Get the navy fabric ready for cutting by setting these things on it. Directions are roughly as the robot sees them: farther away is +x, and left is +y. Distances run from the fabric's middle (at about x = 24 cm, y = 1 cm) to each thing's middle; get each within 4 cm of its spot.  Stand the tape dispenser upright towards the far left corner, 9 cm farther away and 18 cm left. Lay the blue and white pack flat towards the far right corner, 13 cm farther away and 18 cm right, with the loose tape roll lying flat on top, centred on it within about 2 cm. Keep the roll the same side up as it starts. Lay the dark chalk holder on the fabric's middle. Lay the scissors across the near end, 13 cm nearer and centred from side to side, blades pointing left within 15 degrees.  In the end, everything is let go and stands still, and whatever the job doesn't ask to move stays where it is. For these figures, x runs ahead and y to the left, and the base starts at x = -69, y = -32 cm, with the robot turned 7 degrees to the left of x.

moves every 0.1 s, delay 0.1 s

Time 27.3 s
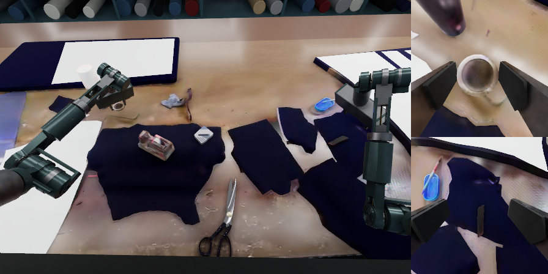C552 R645637376555579527544501410080e609626285 L407657418475588540584500554052e395606310 E500552

L560499479501506499490
L560501479500506499490
L561500479500506500490
L561500479500505500490
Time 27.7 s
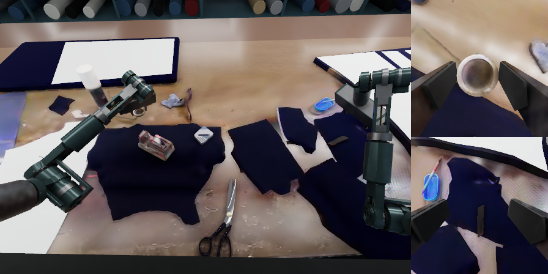C552 R645637376555579527544501410080e609626285 L430657409479588542588499547052e403611307 E500552

L560499479500505500490
L560499478500506500490
L561499478500506500490
L561499479499505500490
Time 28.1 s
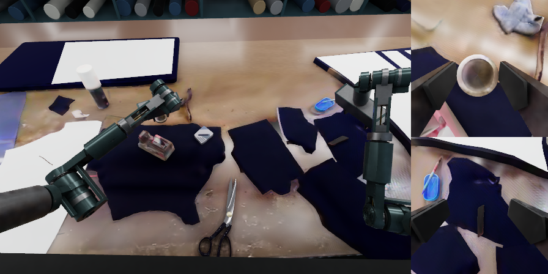C552 R645637376555579527544501410080e609626285 L459656398482588544592499539052e416612305 E500552

L560499479500505500490e524489503
L560499479500506500490e522488504
L558499480500506500490
L550502482500504500490
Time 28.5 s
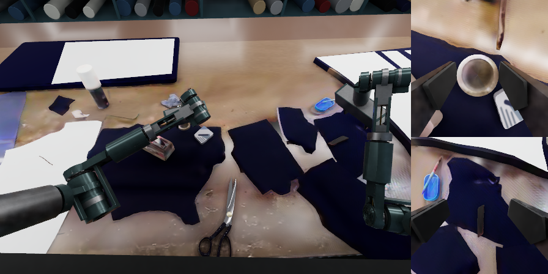C552 R645637376555579527544501410080e609626285 L485657389486589544595499532052e428609305 E500552

L541504485500504500490
L528507490
L517510494
L507508498
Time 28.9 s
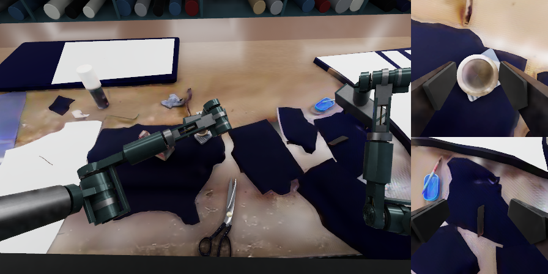C552 R645637376555579527544501410080e609626285 L498660384488589545596499528052e435606304 E501552

L501506500
L500503500
hold
hold
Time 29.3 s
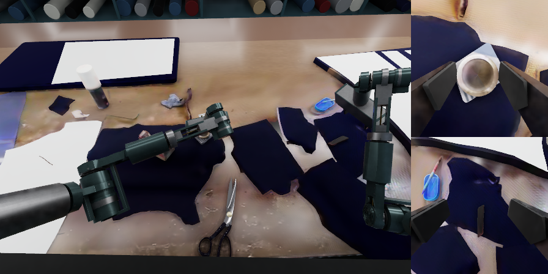C552 R645637376555579527544501410080e609626285 L499662383488589545596499528052e436605305 E501552

hold
L500499500500501501523
L500499500500501501523
L500498500500500500514
hold
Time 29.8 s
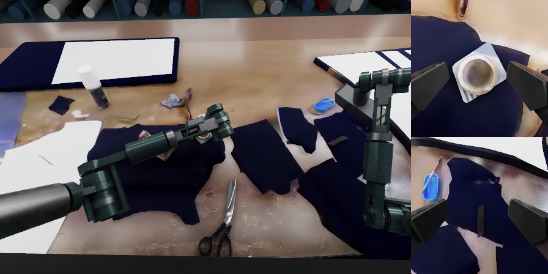C552 R645637376555579527544501410080e609626285 L499663383488588545596499528074e436605305 E501552

L501494493499502500500
L503488486498503500500
L508491470495506499500
L512495455493509498500
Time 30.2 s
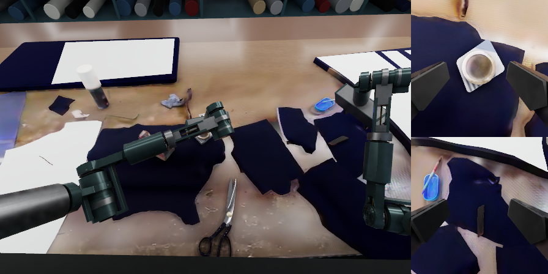C552 R645637376555579527544501410080e609626285 L500659379489590543597500524074e435607304 E500552

L515498444491510498500
L517500437490512498500e502524478
L517500435490512498500e505523475
L517501433489512499500
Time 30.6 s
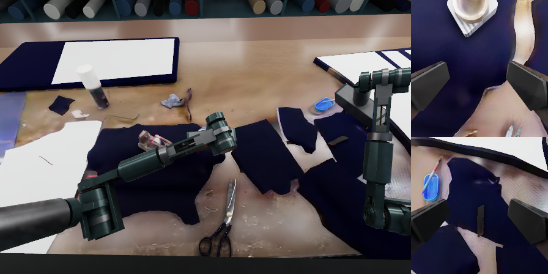C552 R645637376555579527544501410080e609626285 L506659350498595530600500507074e434616297 E500552

L517501433489513500500
L517500434489512500500
L517500434489512500500
L515501436488513497500
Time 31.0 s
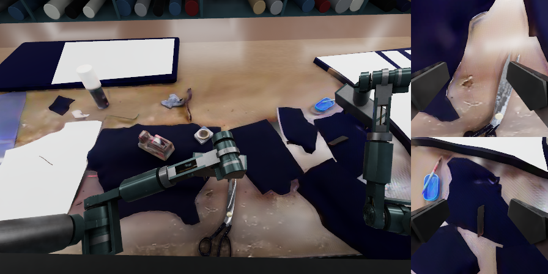C552 R645637376555579527544501410080e609626285 L512659324501599515599500490074e436621290 E500552

L507500465494507498500
Re497479487 L502500492e500483481
Re497475486 L502498497501500503500e500475484
Re497475486 L503501478496504500500e500481475
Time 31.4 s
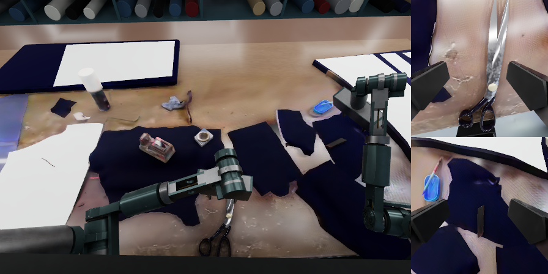C553 R641641376555579528544501410080e605627283 L512664311504600508598497482074e434624281 E500552

R500503500e497475485 L503500478496504500500e500479476
R500506500e497476484 L502498492e500474485
R500507500e496475484 L502497498501500504500e500470489
R500509499e496475484 L503501479497504500500e500476479
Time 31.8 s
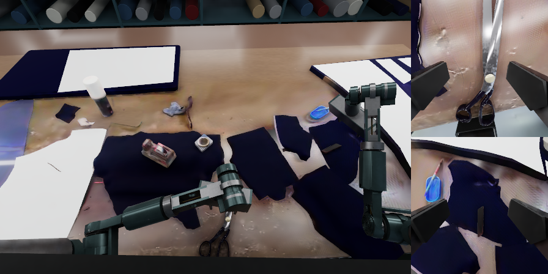C552 R644647381555579528544501410080e607627284 L516673310504600505598497479074e436627278 E500552

R500509499e496475484 L504500479496504500500e500475480
R500509500e497474485 L502498491498501502500e500469490
R500510500e497473486 L500497499e500468493
R500510499e496473486 L501497499501500504500e500468494
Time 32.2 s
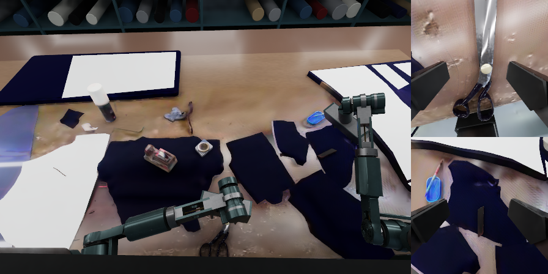C552 R648658376555579528544501410080e610631276 L520685300504600501597497476074e440631270 E500552

R499510499e496472487 L501502492500502501500e500469490
R499510499e496471488 L503501492499502503500e500468491
R500510499e496471489 L501503489498501501500e500468493
R500510500e497479492 L501502493e500477494
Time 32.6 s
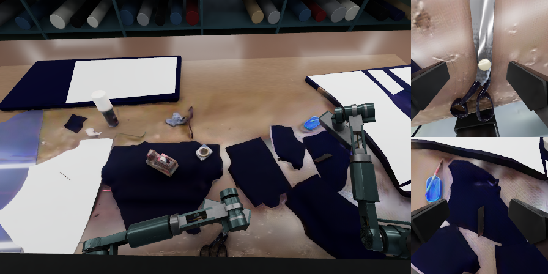C552 R643669378555579529546501411080e607633275 L518697298503600501597497476074e437633265 E500552

R499510499e498488494 L500499497e500486498
R499510499 L499497499
R500512500
R500509500
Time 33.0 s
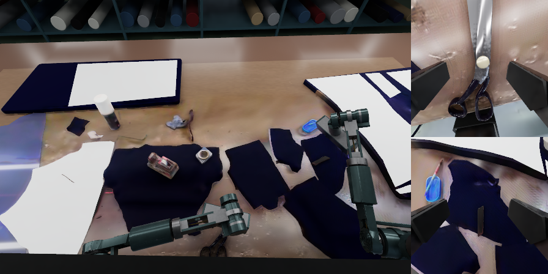C552 R642676375555579528544501410080e603636271 L516704296502600500596498474074e434635265 E500552

R500506500
R500504500
R500502500
hold
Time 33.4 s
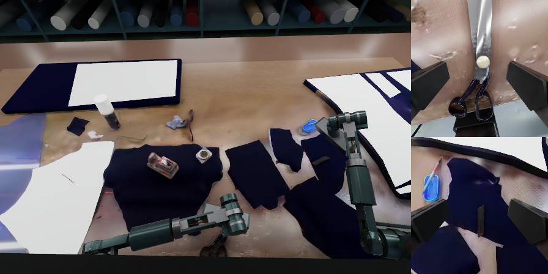C552 R642678375555579527544501410080e603636271 L516704296502600500596498474074e434635265 E500552

hold
hold
L501500501503500500477
L501501501506500500477
L502503498508500499494
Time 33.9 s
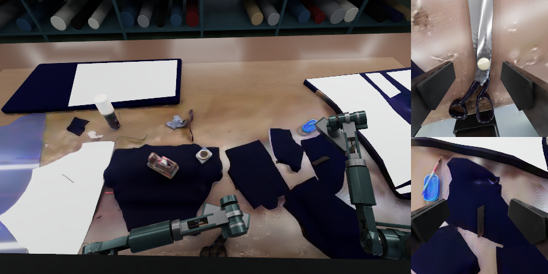C552 R642678375555579527544501410080e603635271 L515704297503600505596499474053e434636261 E500552

Re499490498 L503504498509499498500e500498472
Re499490498 L502504497508499498500e499497470
R500498499 L501503497508499498500
L502508496506499498500
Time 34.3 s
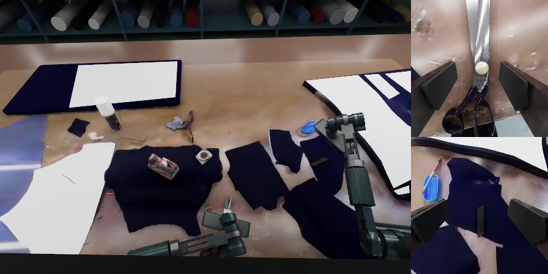C553 R646681377554579529546501411080e609637272 L522709296505598518597499477053e441640248 E500552

L500510498505500499500e502502479
L500509499e504500484
L500508496
L500504499
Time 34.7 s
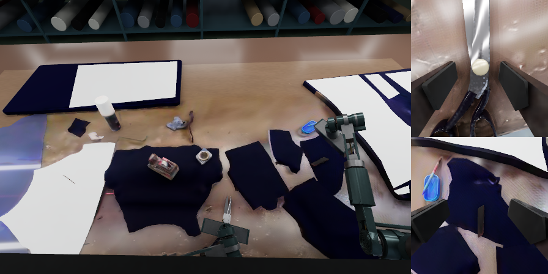C553 R646681377554579529546501411080e609637272 L523713294506597524597499477053e440641241 E500552

hold
hold
hold
L500498500500500500460
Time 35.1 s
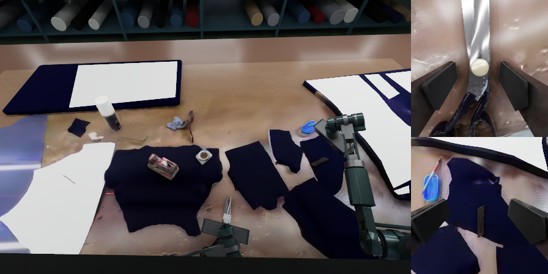C553 R646681377554579529546501411080e609637272 L523713294506597524597499477053e441641241 E500552

L500496500500500501460
L500497500500500501470
L500499501500500500478
L500499500500500500478
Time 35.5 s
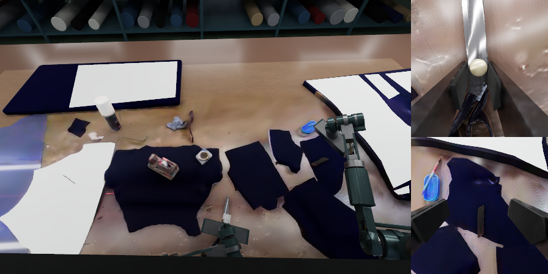C553 R646681377554579529546501411080e609637272 L522713295505597524598500478022e441641242 E500552

L500498500500500500478
L499489501500499500490
L497480501500498500490
L483478506500487499490
L470478511500477500490
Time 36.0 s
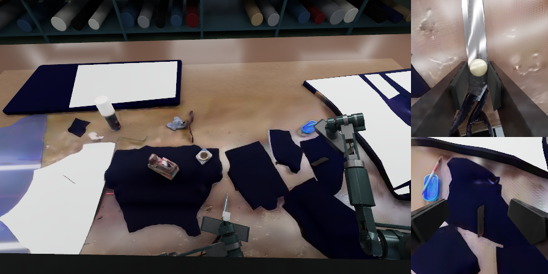C553 R646681377554579529546501411080e609637272 L520707296504597524599500483022e440641241 E500552

L460485513500471500490
L454491515500467499490e496502482
L452496515499467500490e496501487
L452499515499466500490
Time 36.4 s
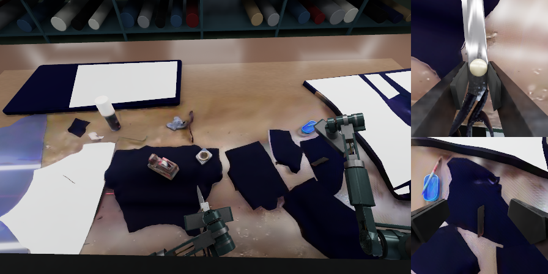C553 R646681377554579529546501411080e609637272 L499702302491597523594500535022e438643235 E500552

L453499516500466500490
L452499516500466500490
L452499516500466500490e486503512
L453500516500466500490e483504518
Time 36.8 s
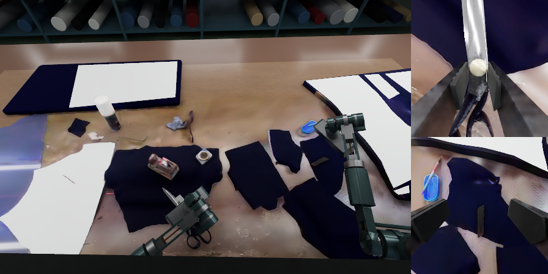C553 R646681377554579529546501411080e609637272 L478702308481597514563501578022e437643234 E500552

L451501519501467501490
L451503517501466500490
L459508513500471500490e488501513
L467511511500477500490e483502518
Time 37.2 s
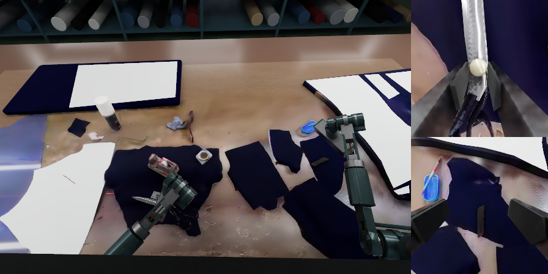C553 R646681377554579529546501411080e609637272 L460704314476597506523500597022e434644237 E500552

L477513510500486501490
L488516505500492501490
L495512501500496500490e483502510
L498508500e478503513
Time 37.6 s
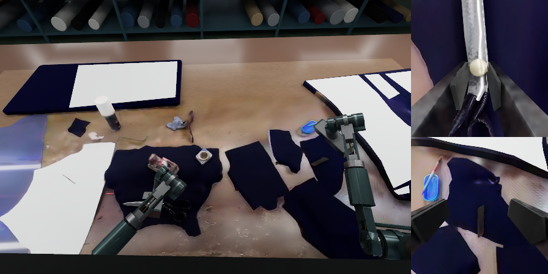C553 R646681377554579529546501411080e609637272 L452710317475597500503500600022e429644242 E500552

L497503502
hold
hold
hold
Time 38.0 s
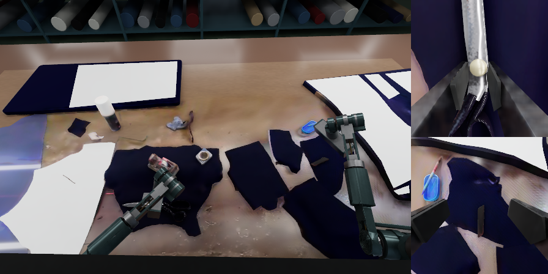C553 R646681377554579529546501411080e609637272 L451712317475597500503501600022e424645245 E500552

L501499500500500500540
L501499500501500500540
L500498500501500500540e485500509
L500498501500500500519e481500514
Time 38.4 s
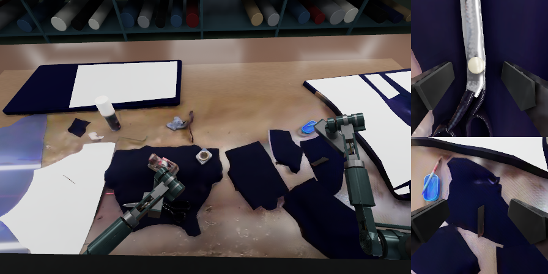C553 R646681377554579529546501411080e609637272 L452711317476597501502500600073e423645245 E500552

L498490502500501501507
L500482500
L501471503500501499500
L502462507500502498500e485497521
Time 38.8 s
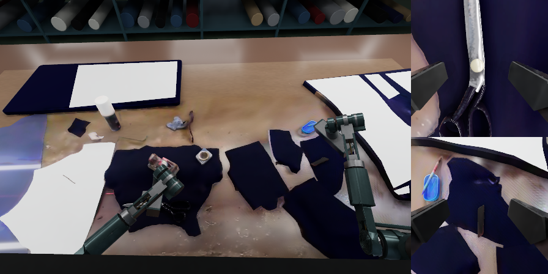C553 R646681377554579529546501411080e609637272 L451704318475597500503500600079e420644250 E500552

L503461522500507496500e481493535
L501461536500512495500
L502472546500514493500
L502485552499516492500
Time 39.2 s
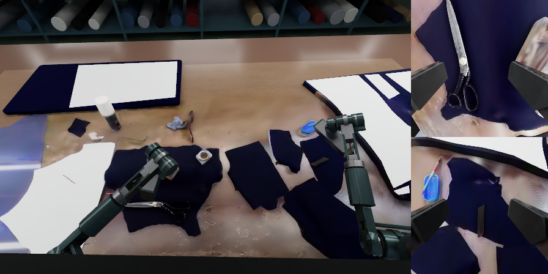C553 R646681377554579529546501411080e609637272 L452690329483598503517500599079e417641261 E500552

L500493554498516493500e481477549
L500497555498516493500e482473550
L498500547497514495500
L498502539497511496500
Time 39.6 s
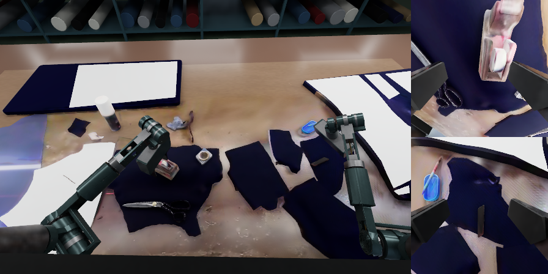C553 R646681377554579529547501411080e609637272 L453689354497600503544499590079e413632279 E500552

L498504526498507497500
L497505515498503499500
L497503506e490490512
L496499501e489494507
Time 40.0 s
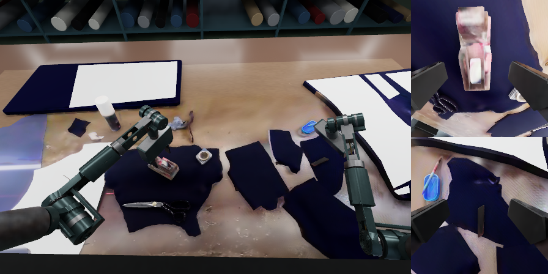C553 R646681377554579529547501411080e609637272 L454692362500600501551499586079e413627287 E500552

L496498499
L497498499
L496498499
L496498499
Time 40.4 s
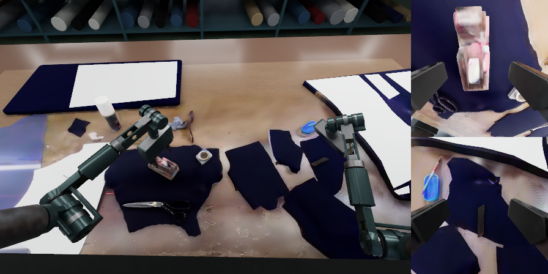C553 R646681377554579529547501411080e609637272 L453692362500600500551499586079e411626288 E500552

L498499500
hold
hold
hold
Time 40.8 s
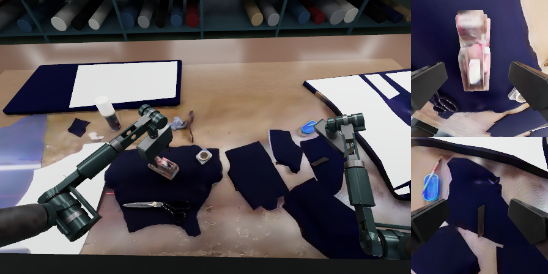C553 R646681377554579529547501411080e609637272 L453691362500600500550500586079e410626288 E500552

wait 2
L499507497500498500500
L498516494500496500500
L499524495
L500528497
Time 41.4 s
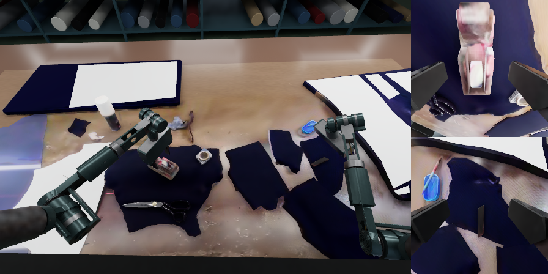C553 R646681377554579529547501411080e609637272 L453697361500600501547499588079e410627287 E500552

L500526498
L500523499e497499501
L500516499e495498502
L498511499
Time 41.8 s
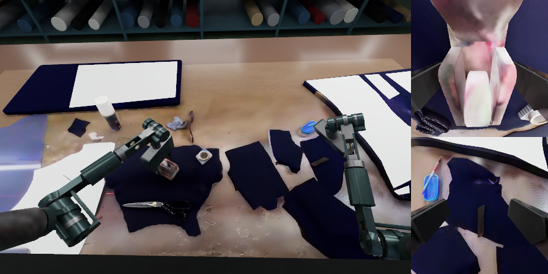C553 R646681377554579529547501411080e609637272 L453708360500600500547500588079e410627287 E500552

L499505500
hold
hold
hold
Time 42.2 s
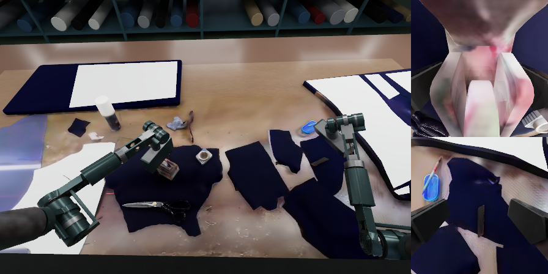C553 R646681377554579529547501411080e609637272 L452709360500600500547500588079e410627287 E500552

L500500500500499500468
L500500500500499500468
L500499500500500500486
L500499500500500500486
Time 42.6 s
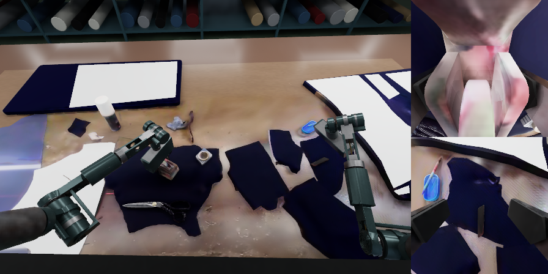C553 R646681377554579529547501411080e609637272 L452709361500600500547500588062e410627287 E500552

L500499500500500500486
L500490500
L500481500
L494470502
L489461504
L468472511
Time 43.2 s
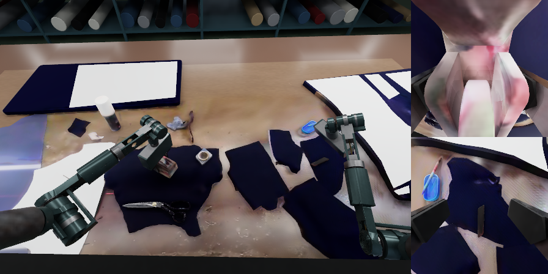C553 R646681377554579529547501411080e609637272 L450697360500600499547501588062e406626287 E500552

L449486516
L441493517
L441497517
L447499514
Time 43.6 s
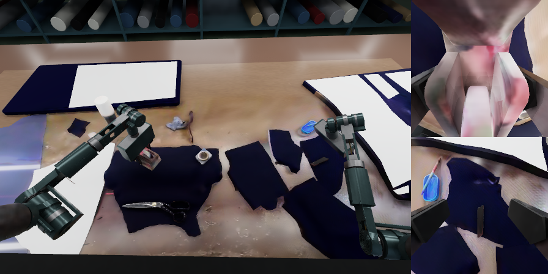C553 R646681377554579529547501411080e609637272 L430694366500600500547500588062e396625288 E500552

L453499512
L465498510
L476498507
L488499504
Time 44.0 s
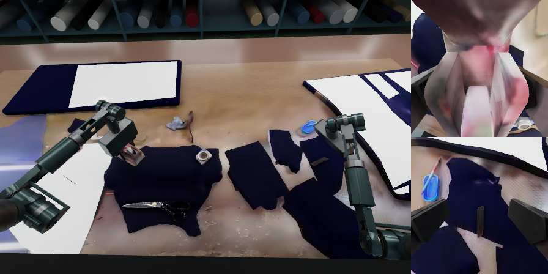C553 R646681377554579529547501411080e609637272 L411694370500600500547500588062e387622289 E500552

L497499502
hold
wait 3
L500504500501500499490
L500510500
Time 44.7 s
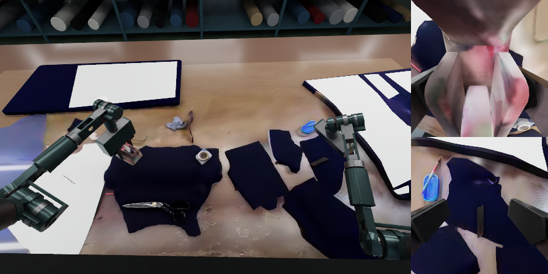C553 R646681377554579529547501411080e609637272 L410695371500600501547499588062e387622289 E500552

L500524500
L500535500
L500527499
L500515499
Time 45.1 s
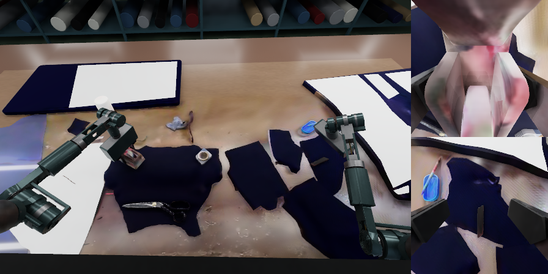C553 R646681377554579529547501411080e609637272 L410706371501600500546499589062e388622288 E500552

L501508500
L500504500
hold
hold
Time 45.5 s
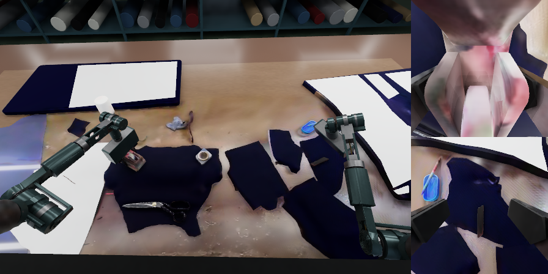C553 R646681377554579529547501411080e609637272 L410709371501600500546499589062e389623288 E500552

hold
hold
L500500500500501500518
L501499500499501501518
L500498500499500501506
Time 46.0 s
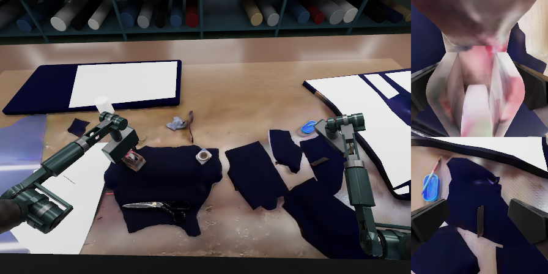C553 R646681377554579529547501411080e609637272 L410709371501600501547499588076e389622289 E500552

hold
L500490499
L500480499
L499467500
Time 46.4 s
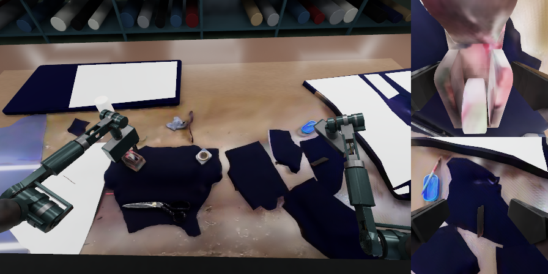C553 R646681377554579529547501411080e609637272 L411705371500600500548500588079e389622289 E500552

L499456498
L497446496501503500500
L495439493501505500500
L491440486500508500500
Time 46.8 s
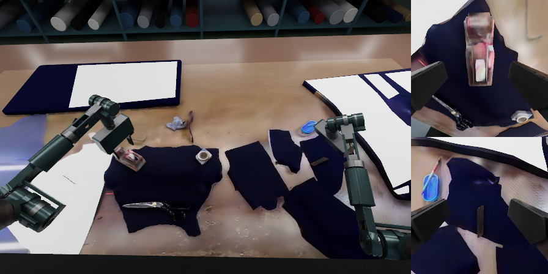C553 R646681377554579529546501411080e609637272 L410681369500600500551500586079e383621288 E500552

L489442482500510500500e486497496
L482451471500515500500e480501488
L478460462501520500500
L476476461501520501500
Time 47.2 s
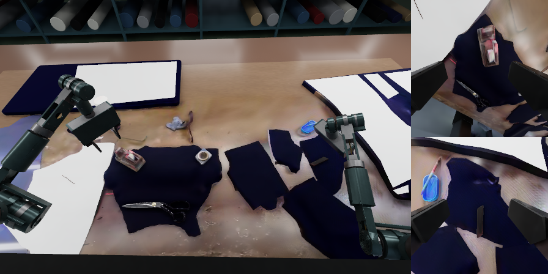C553 R646681377554579529546501411080e609637272 L404661358500600501566499575079e375620284 E500552

L477490462500519501500
L482497471499514500500
L487501481499509500500
L493501490500504501500
